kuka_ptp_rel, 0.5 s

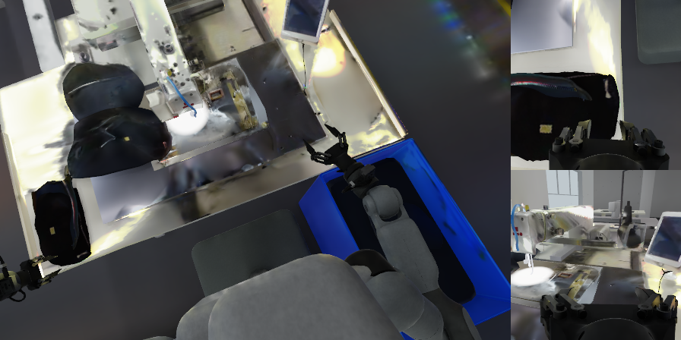R joints 71 -61 -123 119 33 -6 -19, 416 -347 193, 93 23 -28, 24 -97 1, 89. L joints 117 11 -36 -68 -17 -32 32, 348 608 55, 21 -26 -94, -98 2 -22, 45. Camera 141 -29 1187, 23 -9 -97, -37 -93 0

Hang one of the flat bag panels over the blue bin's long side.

L: PTP_REL {A1 -0.14, A2 -0.09, A3 -0.03, A4 -0.07, A5 -0.51, A6 -0.01, A7 0.27}
L: GRIP(44.7)
